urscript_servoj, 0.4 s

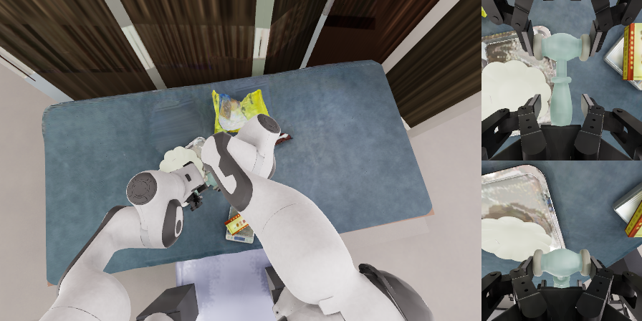R joints 18 13 -7 -128 46 125 3, 475 -44 136, -19 54 -82, -94 -34 0, 66. L joints -18 2 -6 -143 -16 152 14, 450 27 140, 7 -18 -98, -94 -35 0, 54. Camera 322 -104 1009, 22 -5 -97, -20 -98 0
servoj([0.3083, 0.2275, -0.1184, -2.2419, 0.8098, 2.1800, 0.0557]) # right
rq_move(56) # right
servoj([-0.3186, 0.0387, -0.1134, -2.4938, -0.2815, 2.6531, 0.2399]) # left
rq_move(94) # left

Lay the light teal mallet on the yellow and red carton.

servoj([0.2742, 0.0721, -0.1450, -2.4546, 0.7710, 2.2448, -0.0121]) # right
rq_move(176) # right
servoj([-0.2910, -0.1636, -0.0718, -2.5222, -0.2546, 2.4243, 0.2589]) # left
rq_move(1) # left
